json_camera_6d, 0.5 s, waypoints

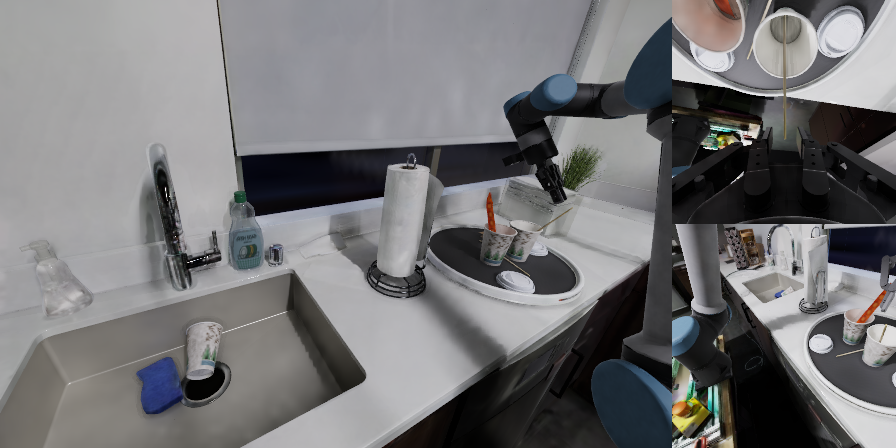R 623 -79 752, 35 94 -7, 76 -23 60, 30. Camera 455, 4 -91 -41
{"arm": {"position": [0.623, -0.079, 0.752], "rotation": [-0.548, 0.265, 0.793, 0.761, -0.235, 0.605], "gripper": 0.030}}

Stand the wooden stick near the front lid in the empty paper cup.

{"arm": {"position": [0.621, -0.093, 0.750], "rotation": [-0.548, 0.265, 0.793, 0.761, -0.235, 0.605], "gripper": 0.085}}
